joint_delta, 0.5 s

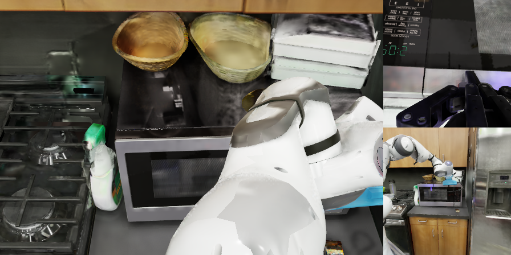R joints 17 27 -18 -97 65 150 -79, 793 61 298, 60 37 -71, -53 85 0, 0. Camera 153 5 953, 63 31 -71, 44 -90 1

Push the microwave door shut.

R497407502383524517443544
